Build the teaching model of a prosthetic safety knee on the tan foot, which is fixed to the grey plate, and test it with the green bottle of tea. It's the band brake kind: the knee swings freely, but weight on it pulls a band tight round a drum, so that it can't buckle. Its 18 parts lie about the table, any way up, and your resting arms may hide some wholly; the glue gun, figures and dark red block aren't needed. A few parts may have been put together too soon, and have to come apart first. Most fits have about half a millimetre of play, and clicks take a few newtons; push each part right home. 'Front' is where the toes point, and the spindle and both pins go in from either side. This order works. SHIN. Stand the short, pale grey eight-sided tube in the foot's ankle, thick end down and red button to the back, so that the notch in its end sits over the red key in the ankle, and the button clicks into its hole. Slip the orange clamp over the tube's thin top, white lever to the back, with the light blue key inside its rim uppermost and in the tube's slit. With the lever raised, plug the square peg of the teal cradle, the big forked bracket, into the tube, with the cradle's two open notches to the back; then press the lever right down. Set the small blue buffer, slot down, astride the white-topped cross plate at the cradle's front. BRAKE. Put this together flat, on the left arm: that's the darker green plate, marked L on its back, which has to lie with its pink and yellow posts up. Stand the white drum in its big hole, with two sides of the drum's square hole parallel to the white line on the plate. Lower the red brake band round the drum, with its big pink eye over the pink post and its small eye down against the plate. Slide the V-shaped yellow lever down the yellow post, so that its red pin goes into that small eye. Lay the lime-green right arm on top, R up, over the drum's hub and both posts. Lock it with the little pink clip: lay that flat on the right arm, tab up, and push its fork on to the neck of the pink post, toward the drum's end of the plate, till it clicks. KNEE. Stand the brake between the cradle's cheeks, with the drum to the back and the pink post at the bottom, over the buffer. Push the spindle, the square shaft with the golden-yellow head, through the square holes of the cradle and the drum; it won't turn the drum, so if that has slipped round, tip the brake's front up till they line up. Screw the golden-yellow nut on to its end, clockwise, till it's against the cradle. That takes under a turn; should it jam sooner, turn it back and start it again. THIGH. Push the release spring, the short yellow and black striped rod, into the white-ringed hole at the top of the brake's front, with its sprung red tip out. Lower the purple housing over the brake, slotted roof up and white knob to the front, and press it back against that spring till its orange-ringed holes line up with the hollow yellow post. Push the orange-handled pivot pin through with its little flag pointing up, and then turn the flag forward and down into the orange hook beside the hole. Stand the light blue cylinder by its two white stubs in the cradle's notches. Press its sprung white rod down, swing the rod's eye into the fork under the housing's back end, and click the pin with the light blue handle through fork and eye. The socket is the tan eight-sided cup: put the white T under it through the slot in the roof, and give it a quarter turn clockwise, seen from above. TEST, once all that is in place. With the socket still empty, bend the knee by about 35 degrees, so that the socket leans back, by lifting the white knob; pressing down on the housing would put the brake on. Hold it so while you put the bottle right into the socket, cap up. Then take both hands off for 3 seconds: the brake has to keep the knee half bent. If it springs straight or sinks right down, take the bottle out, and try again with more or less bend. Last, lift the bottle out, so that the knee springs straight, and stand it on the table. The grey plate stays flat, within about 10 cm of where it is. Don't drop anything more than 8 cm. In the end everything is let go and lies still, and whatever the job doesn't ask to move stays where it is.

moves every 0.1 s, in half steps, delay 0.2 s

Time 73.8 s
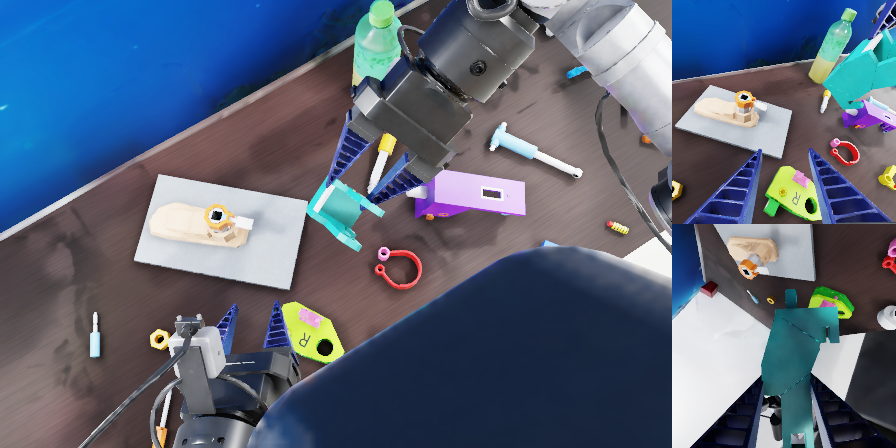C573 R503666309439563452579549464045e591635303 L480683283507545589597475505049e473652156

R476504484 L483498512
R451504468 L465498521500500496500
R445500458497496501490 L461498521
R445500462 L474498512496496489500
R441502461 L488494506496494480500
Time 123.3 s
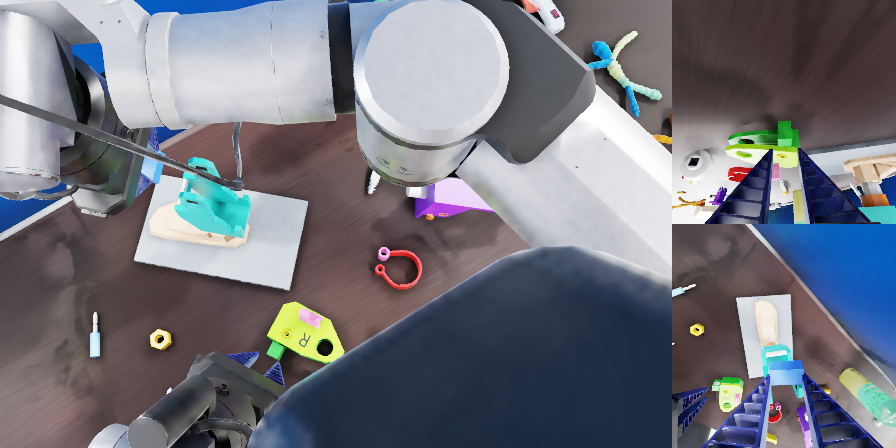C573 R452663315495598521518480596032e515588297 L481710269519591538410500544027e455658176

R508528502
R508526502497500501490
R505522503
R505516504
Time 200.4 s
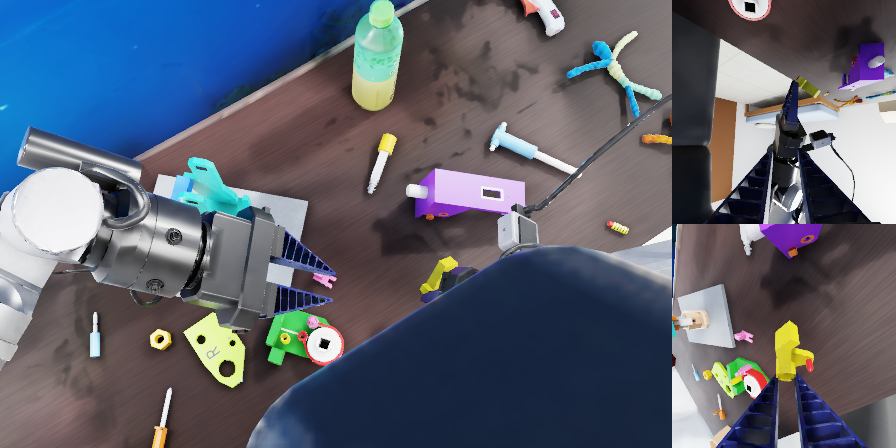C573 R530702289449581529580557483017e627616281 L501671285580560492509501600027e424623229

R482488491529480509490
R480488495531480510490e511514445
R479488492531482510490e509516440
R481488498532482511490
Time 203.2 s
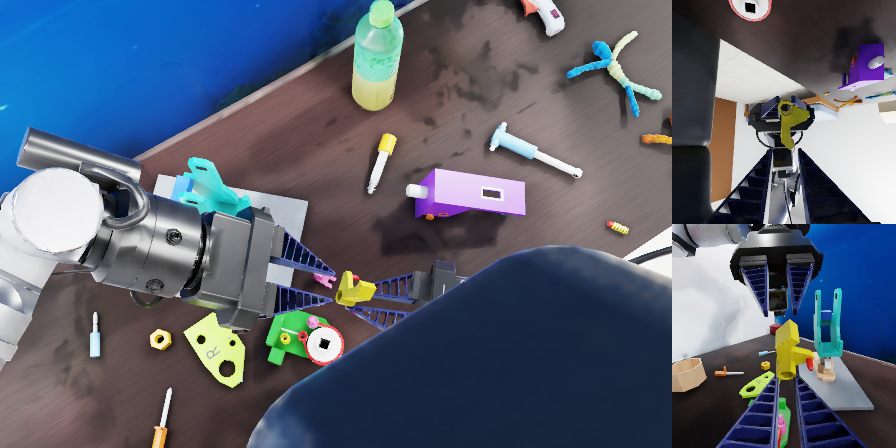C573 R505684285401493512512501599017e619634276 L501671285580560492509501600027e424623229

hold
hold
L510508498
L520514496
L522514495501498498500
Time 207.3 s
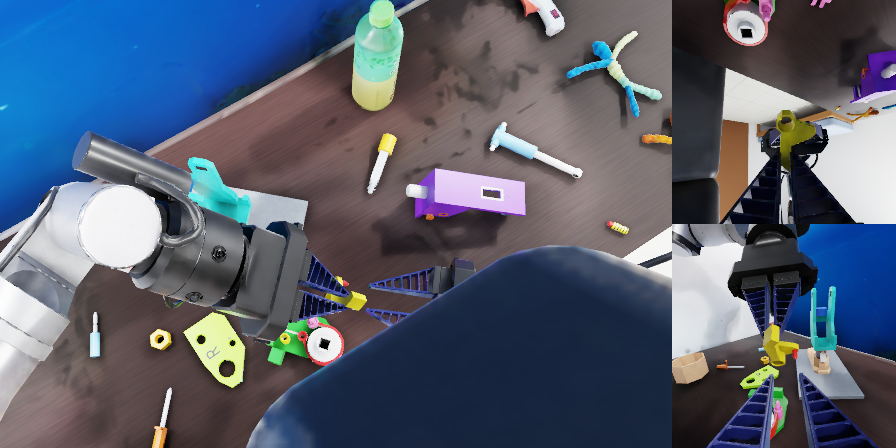C573 R511686286401496514513504599027e621631277 L505680282570571490521493597011e426623232

R516504523469516485500 L483528485517524526490
R516504523469516485500 L483528485515524525490
R515506520468516484500 L484526483515524525490
R516504523469516485500 L484526481517524526490
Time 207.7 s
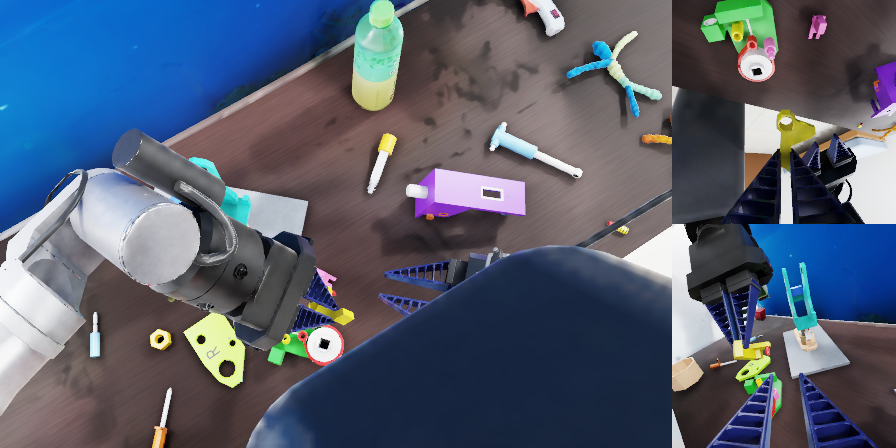C573 R515688290403509523525520595027e625625276 L502685280555583489537488592011e426619235

R514504522469516485500 L484526481517524526490
R516506523470516484500 L485526484517524526490e508498511
R514504522469514485500 L485526484516524527490e510502511
R514504522469514485500e510474498 L488526483515524525490
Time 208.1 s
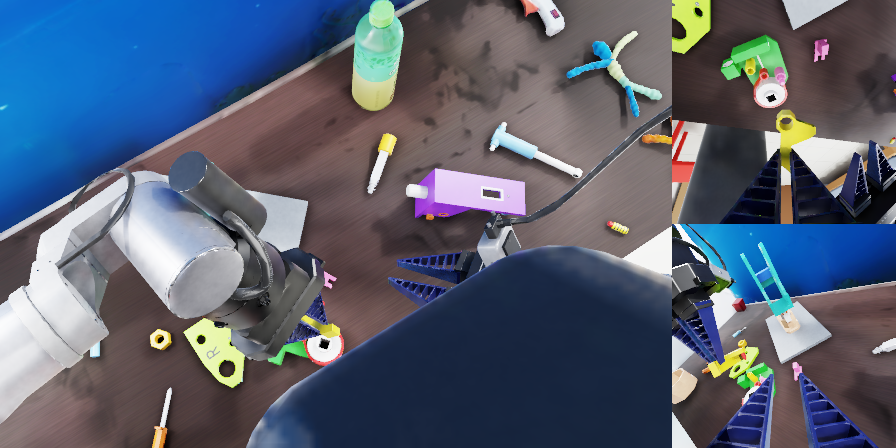C573 R519691295410529531541539582027e629618275 L497691277535593493556486582011e426616237

R515504525470516484500 L486526482515524525490
R513502524469516485500 L484526483515524525490
R513504524468516484500 L486526482517524526490
R513504524468516483500 L484526481517524526490
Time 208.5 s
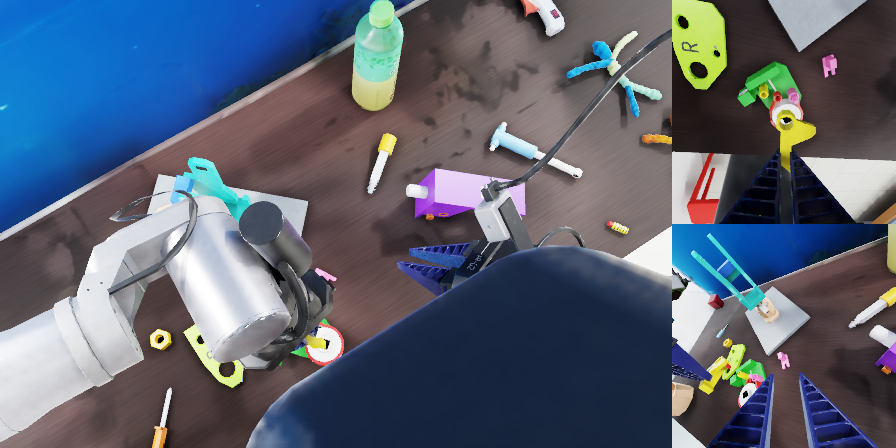C573 R522693300418547533555551566027e630613276 L494697275516599500571489570011e429616240

R512506521470514484500 L487528481515524525490
R511506523470514484500 L485530484513522524490
R512506526470514484500 L491540487509518518490
R512504526472514484500 L494550490507512512490
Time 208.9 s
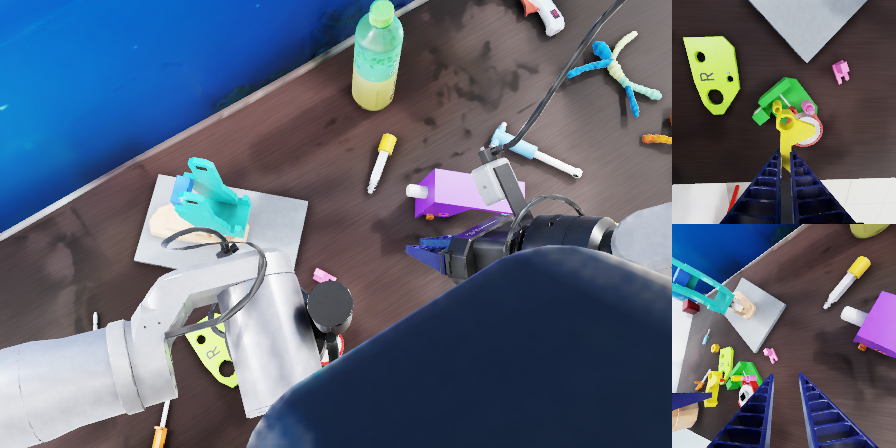C573 R526695305429564529569557545027e626603291 L490702272498599511583495556011e432616243

R502508519472516484500 L497534492502506505490e508528493
R492510516472516484500 L500512491e500518491
R481508511472514484500
R476508508470514484500
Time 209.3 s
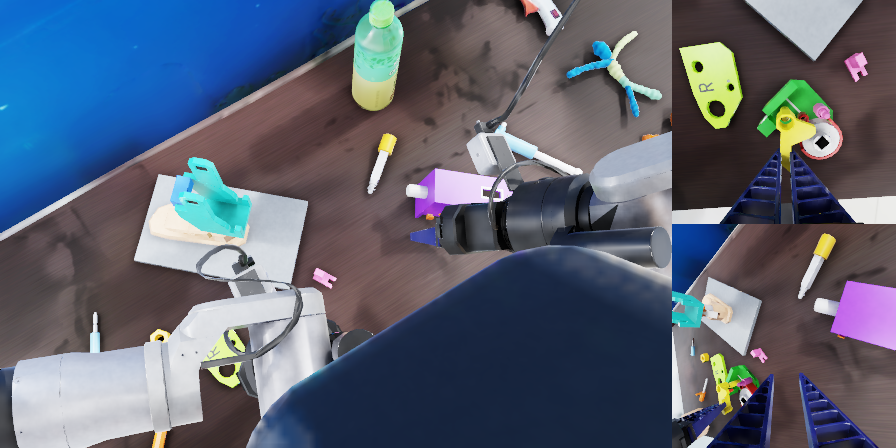C573 R527697308440577520580556522027e619596300 L489709270492599515587500549011e434620243

R471510506470516484500
R472512509473516483500
R473512505473516483500
R474510508470516484500
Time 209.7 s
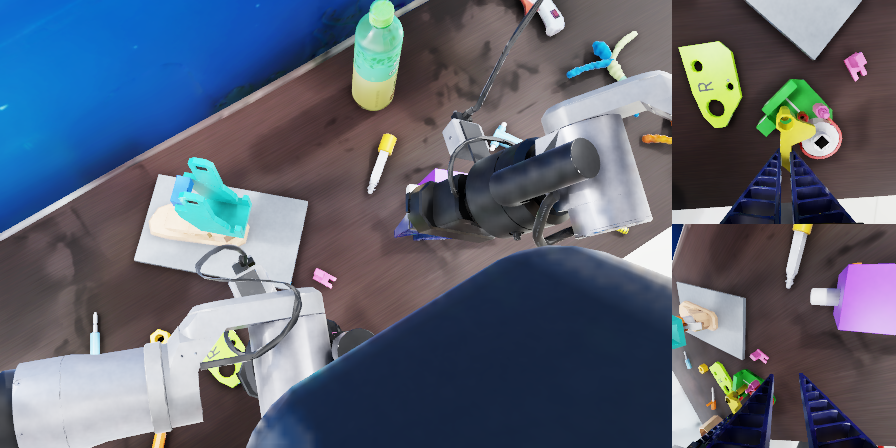C573 R523699309450586509587550503027e611596308 L489709270492599515587500549011e434620243

R474512508470516484500
R475512510473516483500e453534520
R475512506471516482500e453538515
R472510507470518484500
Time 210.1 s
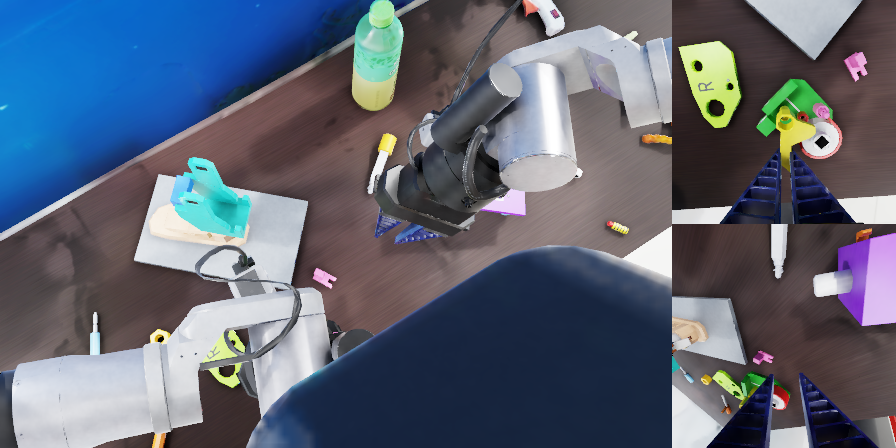C573 R517702308463592492591535480027e599600315 L489709270492599515587500549011e434621243

R476510508474516485500
R479508508477512487500
R483508507481510489500
R490504506491506496500
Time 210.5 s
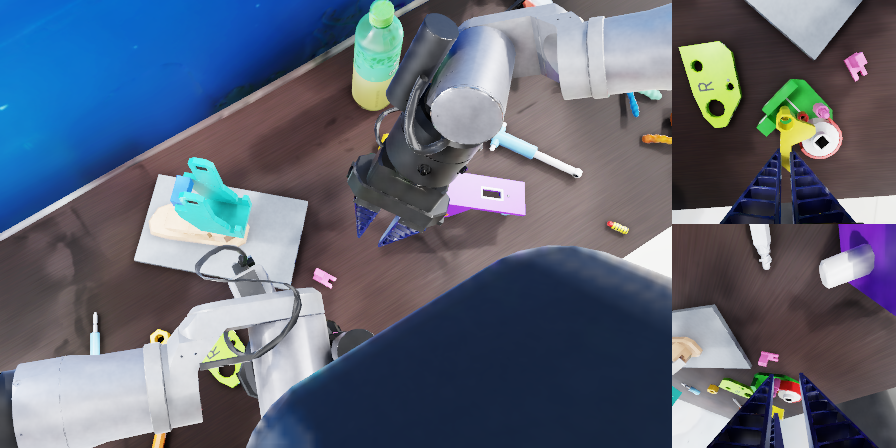C573 R512704308471593477591520465027e590606317 L489709270492599515587500549011e434621243

R495502506494506495500
R493504501490506493500
R490504502487506494500
R489504504487506494500
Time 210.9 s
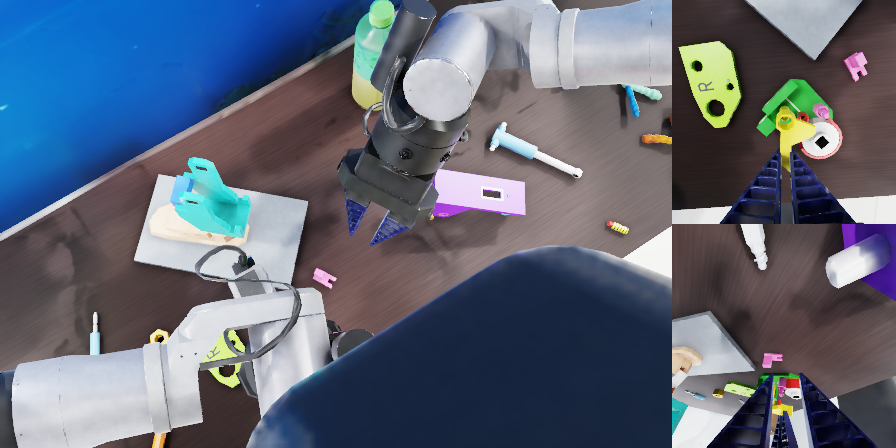C573 R510705309474592469590511458027e584610318 L489709270492599515587500549011e434621243

R491504505488508492500
R494502504494504495500
hold
hold
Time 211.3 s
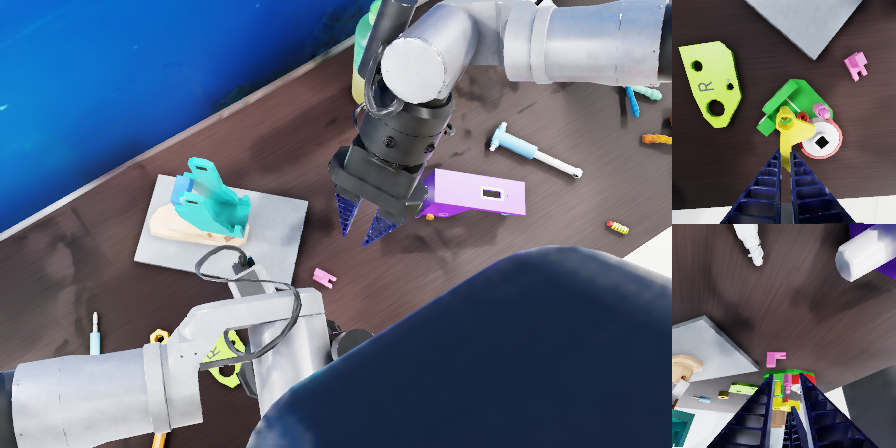C573 R508706309477590462588503453027e579613318 L489709270492599515587500549011e434621243

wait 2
L500502500
L498502499
L498504499
L500508500
L501510498
L501510498
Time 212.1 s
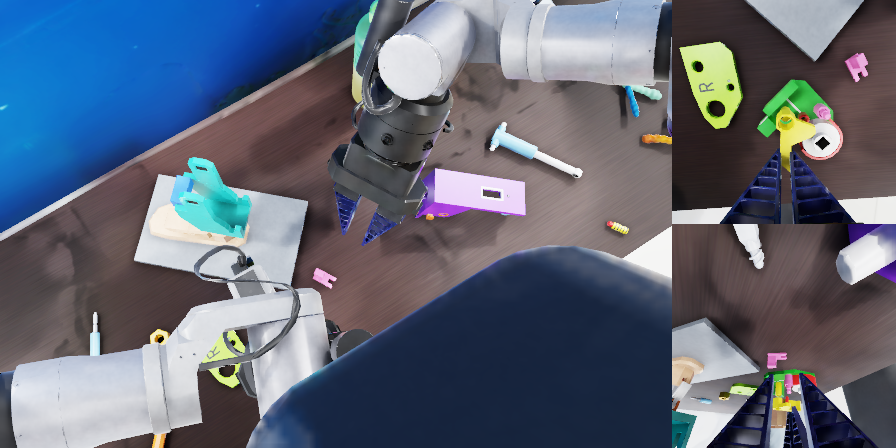C573 R508706309477590462588502453027e578613318 L489709270492599515587500550011e434621242

L503508499
L503510499
L503510499
L501510498
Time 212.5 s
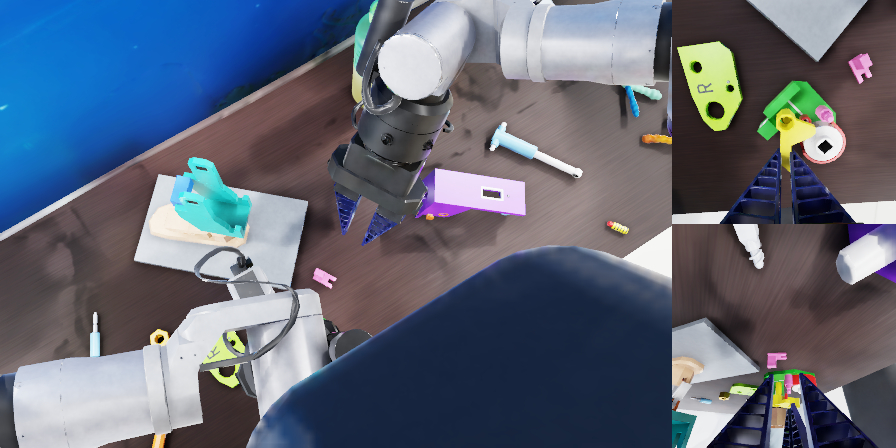C573 R508706309477590462588502453027e578613318 L489711270492599515587500550011e434621242

L503510499
L503510499
L503510499
L503510499
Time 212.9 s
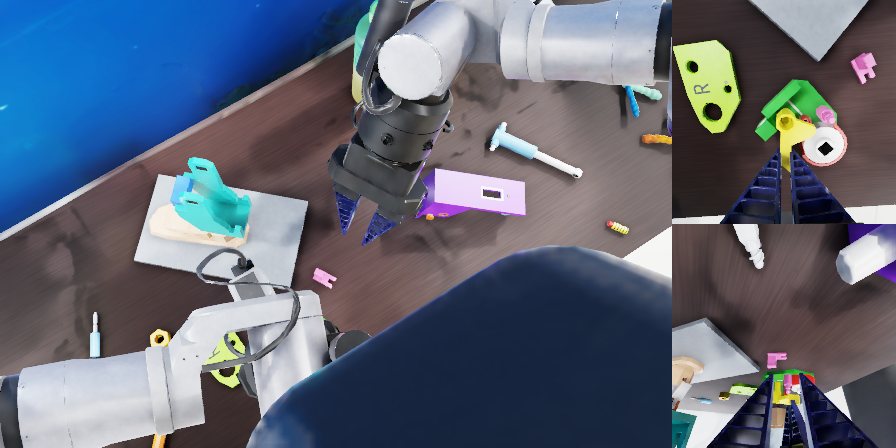C573 R508706309477590462588502453027e578613318 L489712270492599515587500550011e435622242

L504510497
L504508497
L503508499
L503510499
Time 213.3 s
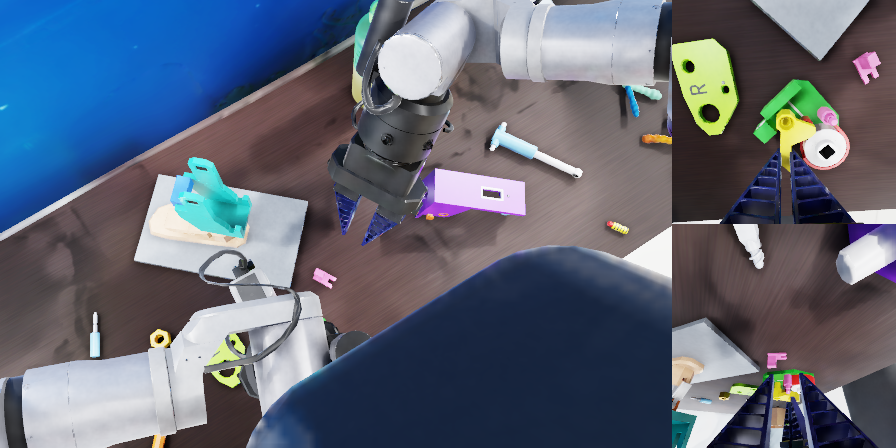C573 R508706309477590462588502453027e578613318 L489714270492599515587500550011e435623242

L501510498
L502510496
L503510499
L503510499
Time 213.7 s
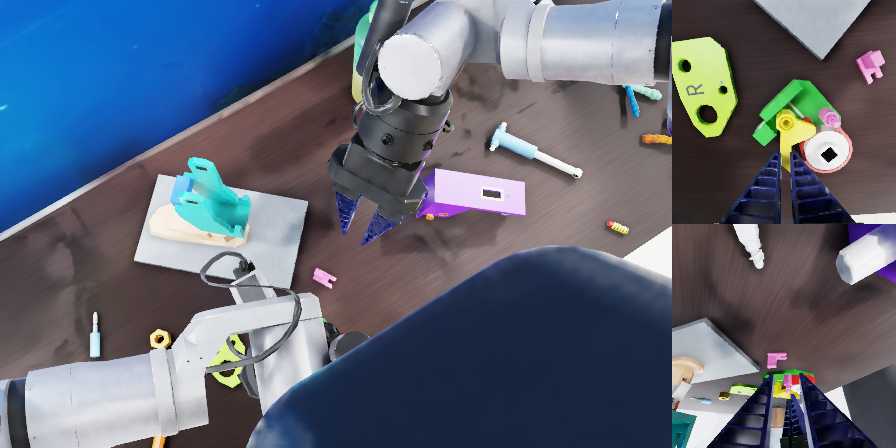C573 R508706309477590462588502453027e578613318 L489715270492599515587500550011e435624242

L503508499
L503506499
L503502499
hold
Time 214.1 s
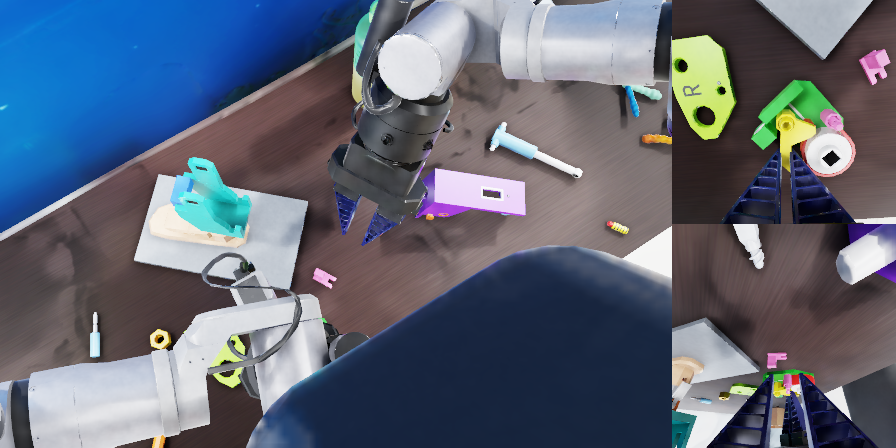C573 R508706309477590462588502453027e578613318 L488716270492599515587500550011e435624241

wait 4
L503500499501500498514
L501500498500500500506
L498502499
L497502501
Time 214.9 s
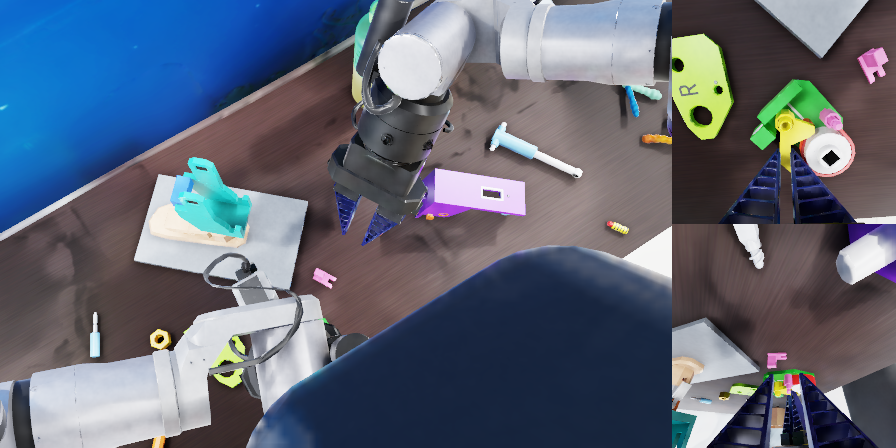C573 R508706309477590462588502453027e578613318 L489717270492599515587499549012e436625241

L500500500
hold
hold
hold
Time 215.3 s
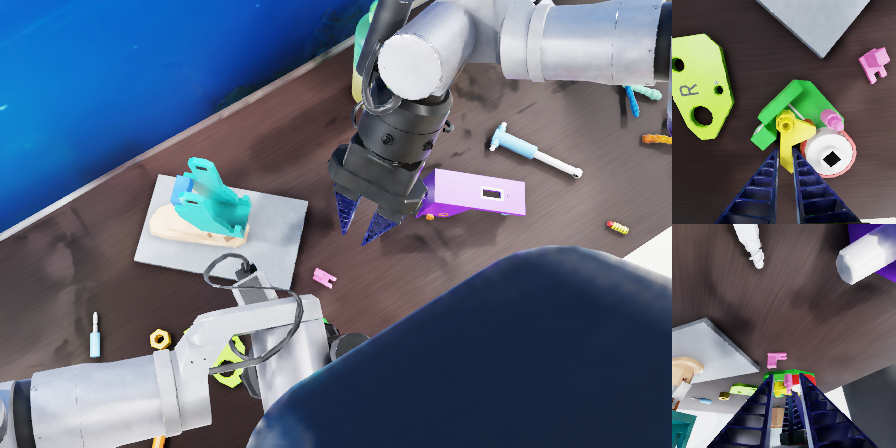C573 R508706309477590462588502453027e578613318 L489717270492599515587499550017e436625241

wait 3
L496478498
L494454495499500497500
L466454506495496496500
L443468513492492494500
L448480515495492496500
L448488517495492496540
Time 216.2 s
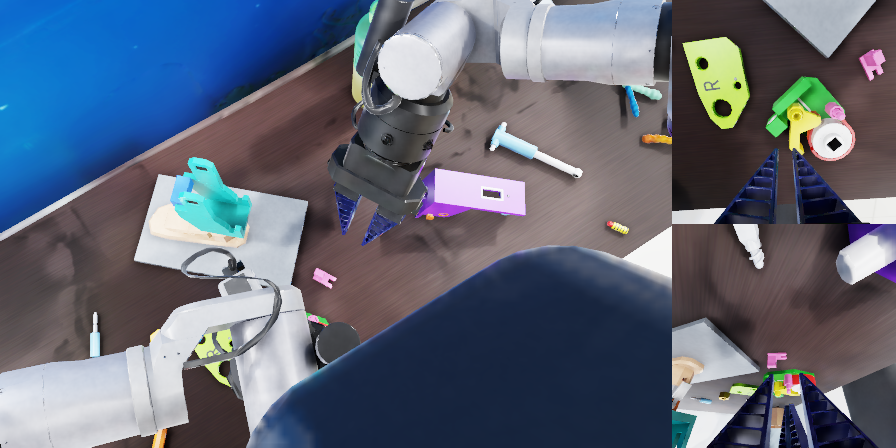C573 R508706309477590462588502453027e578613318 L487711269494599512587500550017e432621241

L447492514492492494540e472492471
L440494518493490497540e474494472
L455496512495492497525
L469498509497494496513
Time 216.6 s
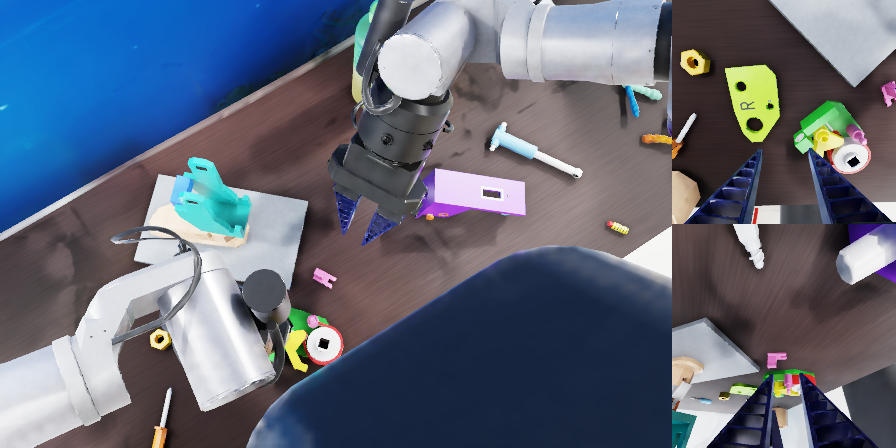C573 R508706309477590462588502453027e578613318 L475708271497600506584499554049e425616236

L478506509
L480512506498496499500
L480512504496496498500
L485510504
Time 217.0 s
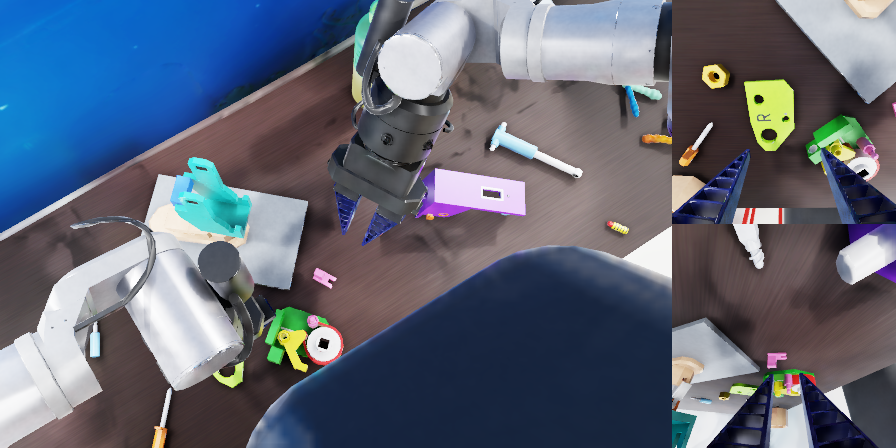C573 R508706309477590462588502453027e578613318 L468708273499600503582499557073e422615233

L484508506
L487508505498496499500
L486508502
L487508505
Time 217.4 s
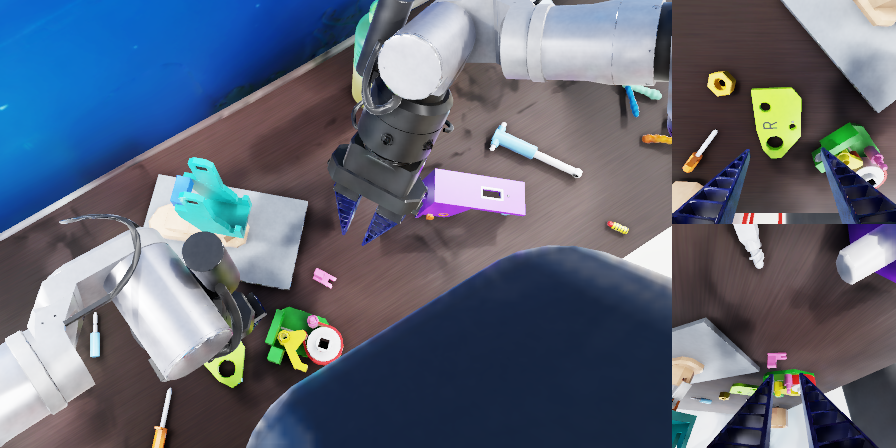C573 R508706309477590462588502453027e578613318 L466710273499600501582500558073e422616232

L492506503
L495502502
hold
L496500503
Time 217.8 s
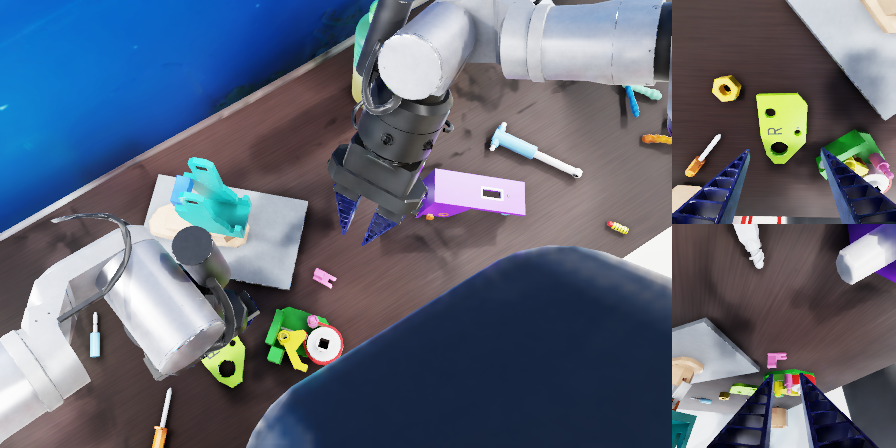C573 R508706309477590462588502453027e578613318 L464711274500600500581500559073e422616232

L496500503
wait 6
L498514499499498497500
L496526498500498496500
L495528497
L496516498
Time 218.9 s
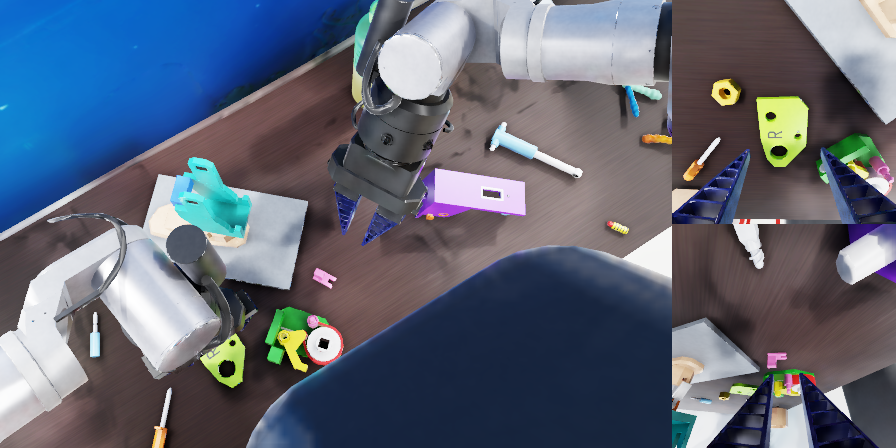C573 R508706309477590462588502453027e578613318 L463713274501600501580499559073e422617231

L501514498
L503514499
L502516496
L503516499
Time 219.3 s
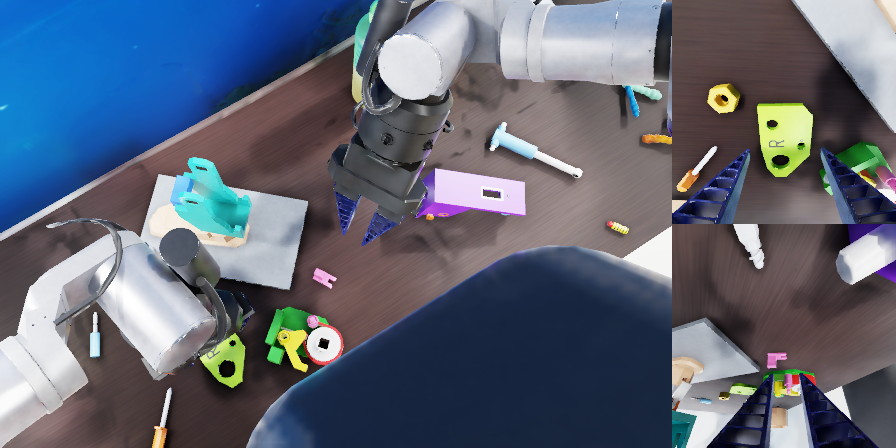C573 R508706309477590462588502453027e578613318 L463715275502600501580498560073e422618230

L504516497
L504516497
L501512498
L501506498499502497460
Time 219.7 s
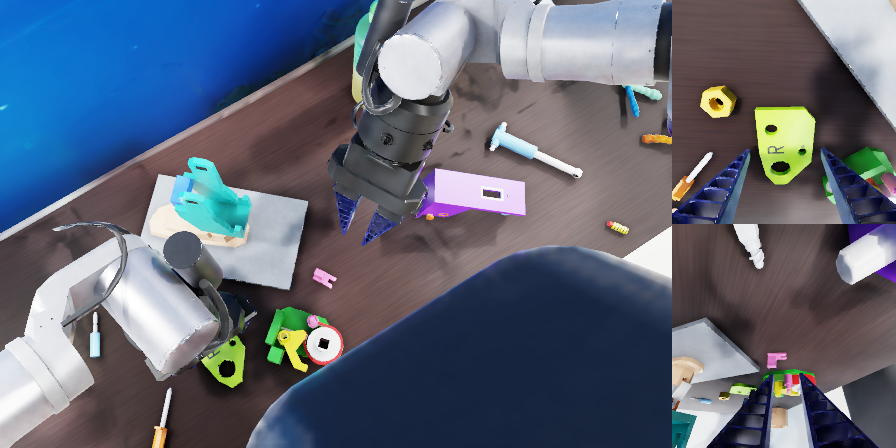C573 R508706309477590462588502453027e578613318 L463718274502600501580498560073e423620230

L501502498499500497460
L501500498500500500460
L501500498500500500460
L501500498500500500460
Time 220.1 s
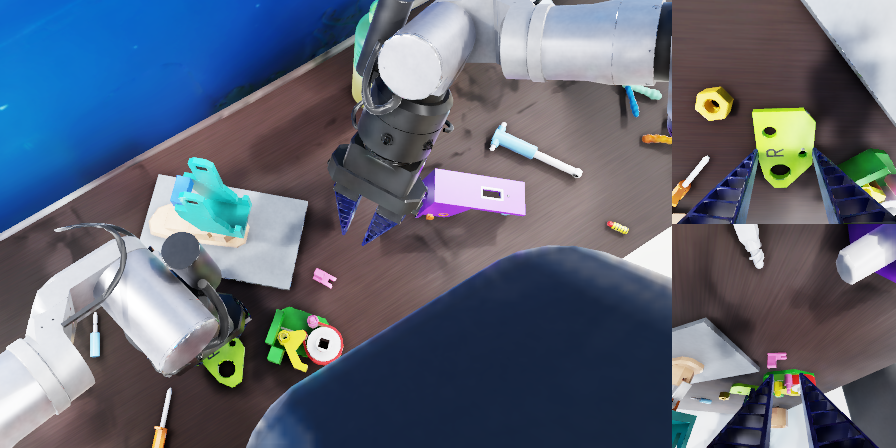C573 R508706309477590462588502453027e578613318 L463720274503600500580497559056e423621230

L500500500500500500460
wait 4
L503480499
L504458500500498500490
L516454508502490501490
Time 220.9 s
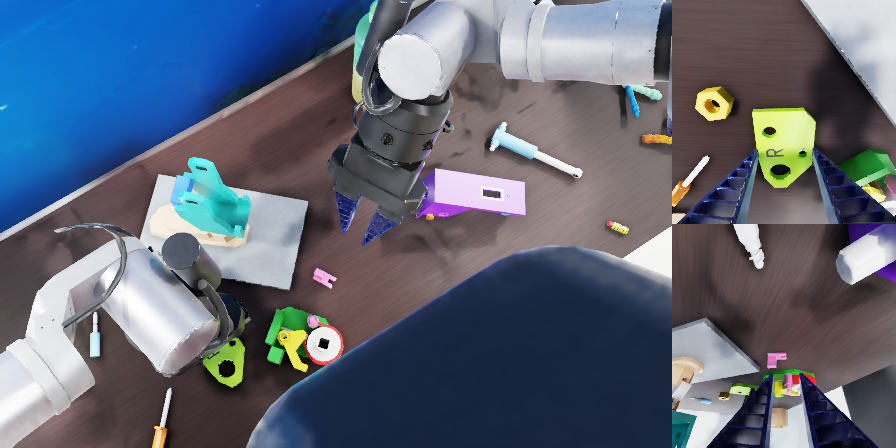C573 R508706309477590462588502453027e578613318 L463719274503600500580498560056e423620230

L529462509502482501490
L544472510499476502490
L554476512500470500490
L560478513500468500490
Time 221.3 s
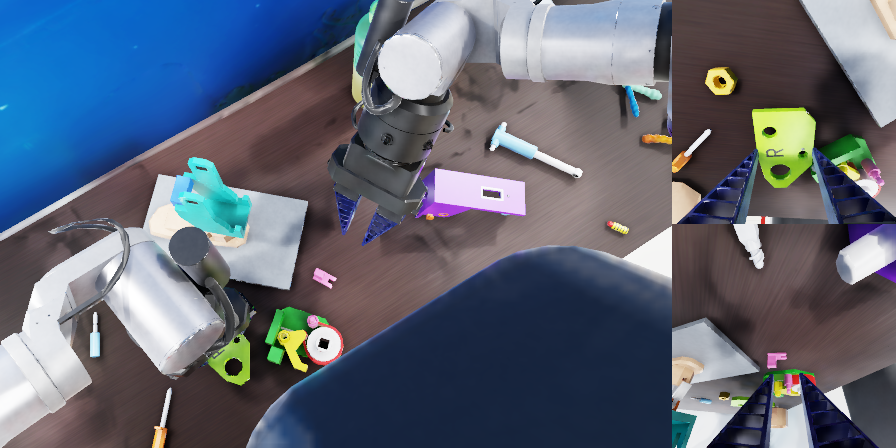C573 R508706309477590462588502453027e578613318 L466712274502600500575498566056e422618231

L558480512500468500490
L560480513502468501490e532522522
L552482512501470503490e531522519
L538488505500482500490
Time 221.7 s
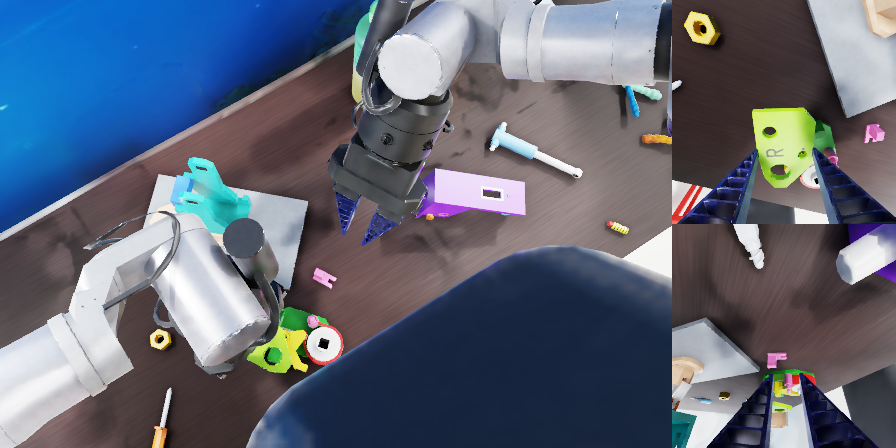C573 R508706309477590462588502453027e578613318 L478708276501600500554499584056e428620237

L530492508500486500490
L528494507500482500490
L530494508500484500490
L519496507502488501490
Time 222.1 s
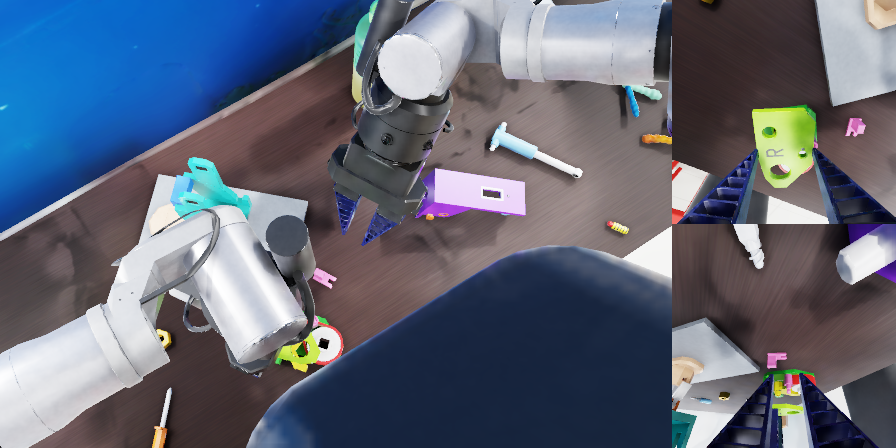C573 R508706309477590462588502453027e578613318 L486706277501600500540500591056e432622240

L514504507502492501490
L509508504
L508512502500496500490
L506512501
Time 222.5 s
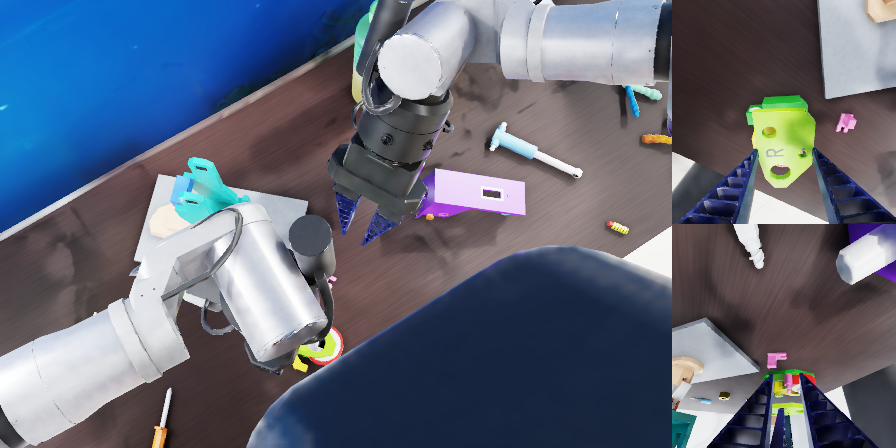C573 R508706309477590462588502453027e578613318 L490706279501600501533499594056e435624241

L509512500500496500490
L508512502
L506508501
L502504501
